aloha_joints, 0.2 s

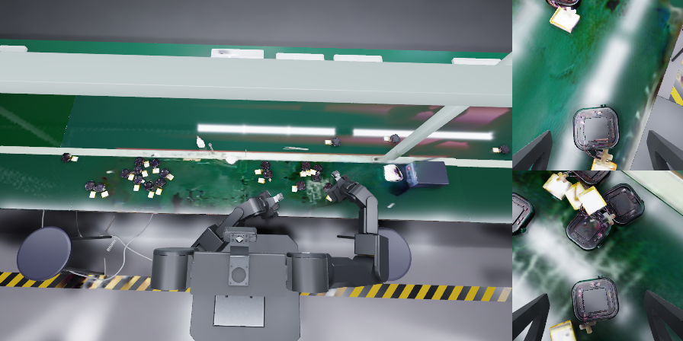R joints -3 50 -2 -83 -49 50 54, 383 -400 45, 42 40 -81, 69 -73 0, 78. L joints 7 3 -42 105 12 -21 -80, 280 -122 44, 23 -52 -82, -91 -41 1, 78. Camera 30 -42 1261, 33 0 -95, 3 -100 1
[0.124, 0.056, -0.735, 1.835, 0.211, -0.361, -1.388, 0.78, -0.049, 0.874, -0.033, -1.442, -0.862, 0.873, 0.939, 0.78]

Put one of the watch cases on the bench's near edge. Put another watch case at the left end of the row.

[0.157, 0.027, -0.791, 1.818, 0.229, -0.308, -1.359, 0.78, -0.051, 0.873, -0.027, -1.440, -0.861, 0.878, 0.941, 0.78]
